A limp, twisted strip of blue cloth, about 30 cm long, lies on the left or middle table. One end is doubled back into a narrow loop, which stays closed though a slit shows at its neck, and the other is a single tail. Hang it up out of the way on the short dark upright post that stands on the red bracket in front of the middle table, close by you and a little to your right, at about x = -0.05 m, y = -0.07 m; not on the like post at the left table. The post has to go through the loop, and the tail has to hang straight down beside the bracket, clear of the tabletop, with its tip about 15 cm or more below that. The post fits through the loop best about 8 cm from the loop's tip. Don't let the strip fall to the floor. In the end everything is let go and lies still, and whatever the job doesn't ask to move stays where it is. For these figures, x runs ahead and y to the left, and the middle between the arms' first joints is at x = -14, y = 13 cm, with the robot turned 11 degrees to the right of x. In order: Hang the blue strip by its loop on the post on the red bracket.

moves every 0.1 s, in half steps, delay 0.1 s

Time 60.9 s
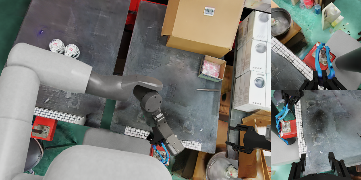C574 R597679258427564524532500595047e617605175 L542698251532579448415500447009e444628299

L504498502
hold
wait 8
L502502501
L501506503
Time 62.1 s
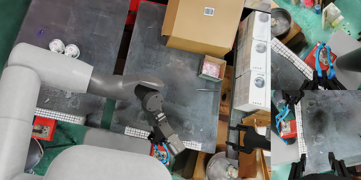C574 R597679258427564524532500595047e617605175 L543698251532579448415500448009e445628299

L501510503
L501514503
L500520500
L499522497
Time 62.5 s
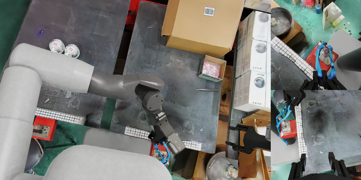C574 R597679258427564524532500595047e617605175 L544700252532579448415500448009e445628299

L499516497
L498508499
L500504500
L498504499
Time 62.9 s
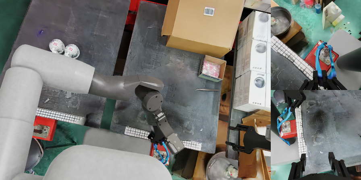C574 R597679258427564524532500595047e617605175 L544702252532579448415500448009e445629299

L498504499
L498504499
hold
hold
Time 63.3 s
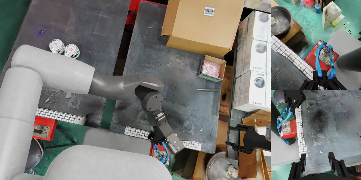C574 R597679258427564524532500595047e617605175 L543702252532579448415500448009e445630298

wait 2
L500510500500498500492
L498522499502494501492
L493532497504484502492
L488536492505476504492
L486534489502476505492
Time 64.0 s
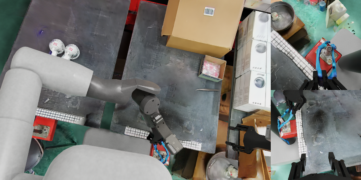C574 R597679258427564524532500595047e617605175 L543708252537581454421501439009e443633298

L488530488503478504492
L491522491503484504492
L492516489501490503492
L496508494499494502492e492518494
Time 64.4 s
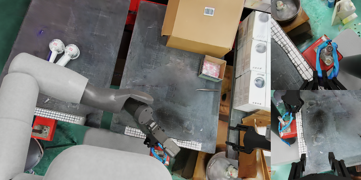C574 R597679258427564524532500595047e617605175 L542713251541582461429501429009e440638296

L497502496e495512496
L499498497
hold
hold
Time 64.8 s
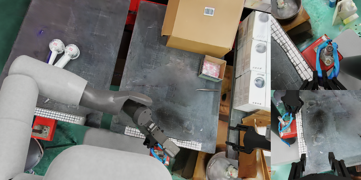C574 R597679258427564524532500595047e617605175 L541713251541582461430500429009e439639296

hold
hold
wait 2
L499500497500500500528
L499500497500500500528
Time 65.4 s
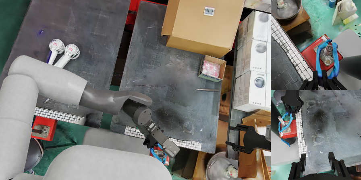C574 R597679258427564524532500595047e617605175 L541713250541582460430500429011e439639296

L500500500500500500522
L501500503500500500505
hold
L503500504
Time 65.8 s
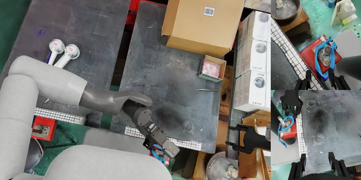C574 R597679258427564524532500595047e617605175 L541713250540582460430500429035e439639296

hold
L493470514501500498507
L485442526501500498507
L477416549501498498512
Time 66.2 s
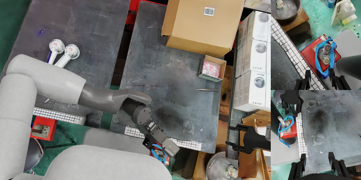C574 R597679258427564524532500595047e617605175 L540710251540582460430500429039e437637296

L473406560499496497509
L476416564500494496510
L480430555500494496505
L488460530e477490498
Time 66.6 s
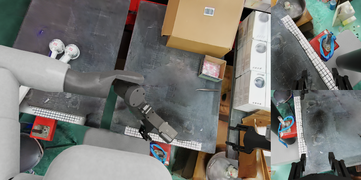C574 R597679258427564524532500595047e617605175 L534692263543581460432500426053e428628298

L497486510e492504498
L500498496
hold
hold
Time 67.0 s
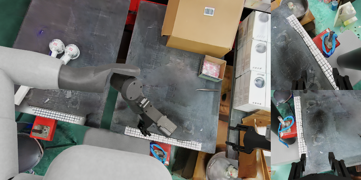C574 R597679258427564524532500595047e617605175 L534690265544581461433501426053e426627297

hold
hold
hold
hold
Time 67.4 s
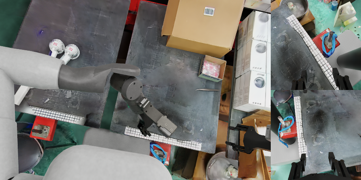C574 R597679258427564524532500595047e617605175 L534690265544581461433500426053e426627297

hold
hold
hold
hold
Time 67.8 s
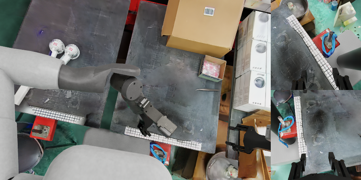C574 R597679258427564524532500595047e617605175 L534690265544581461433500426053e426627297

hold
hold
hold
hold
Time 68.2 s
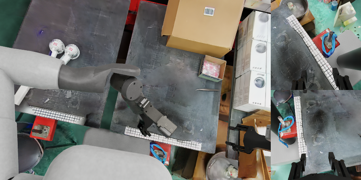C574 R597679258427564524532500595047e617605175 L534690265544581461433500426053e426627297

done
